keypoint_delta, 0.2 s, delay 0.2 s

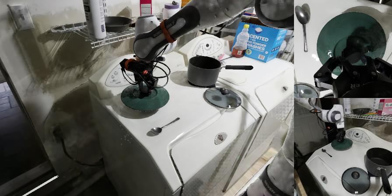R -5 488 746, 0 100 1, -73 -1 68, 54. Camera 567, 0 58 81, 100 -1 0

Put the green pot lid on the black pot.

R500503501470499524528500470
